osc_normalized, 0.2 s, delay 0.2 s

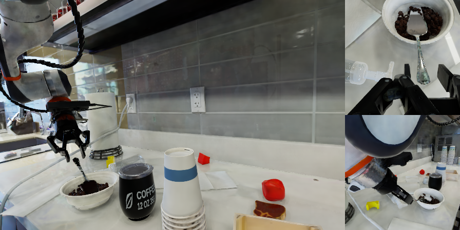R 354 -305 101, -64 0 -77, 0 100 0, 45. Camera -326 -139 283, 73 -68 -9, -68 -73 -6

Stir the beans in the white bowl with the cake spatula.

[0.035, -0.002, 0.140, -0.001, -0.005, 0.001, -0.99]
